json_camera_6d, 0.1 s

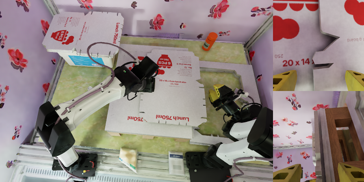R 359 -11 732, -49 -78 39, -1 45 89, 43. L 32 -34 724, 22 -3 97, 97 8 -22, 58. Camera 803, -2 -41 -91
{"right": {"position": [0.359, -0.011, 0.732], "rotation": [0.871, -0.435, 0.227, -0.007, 0.451, 0.892], "gripper": 0.043}, "left": {"position": [0.032, -0.034, 0.724], "rotation": [0.070, -0.996, -0.050, 0.973, 0.079, -0.217], "gripper": 0.058}}

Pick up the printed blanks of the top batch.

{"right": {"position": [0.359, -0.013, 0.727], "rotation": [0.858, -0.460, 0.227, -0.005, 0.436, 0.900], "gripper": 0.042}, "left": {"position": [0.032, -0.034, 0.724], "rotation": [0.070, -0.996, -0.050, 0.973, 0.079, -0.217], "gripper": 0.058}}
